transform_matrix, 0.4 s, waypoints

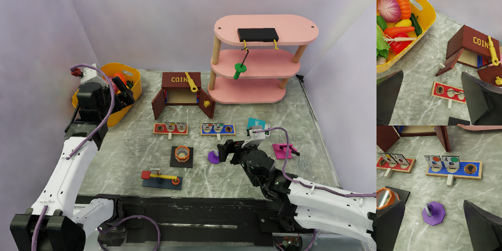R 243 -110 136, 92 32 -24, 27 -94 -23, 85. L 356 299 264, 94 5 -33, 18 -91 37, 85. Camera -144 44 846, 55 1 -83, 2 -100 1
right matrix: 0.299 0.266 0.916 0.243 -0.144 -0.937 0.319 -0.110 0.943 -0.228 -0.242 0.136; gripper: 0.085
left matrix: 0.283 0.177 0.942 0.356 0.403 -0.914 0.051 0.299 0.870 0.366 -0.331 0.264; gripper: 0.085

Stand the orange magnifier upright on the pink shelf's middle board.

right matrix: 0.203 0.425 0.882 0.244 -0.074 -0.892 0.447 -0.051 0.976 -0.156 -0.149 0.132
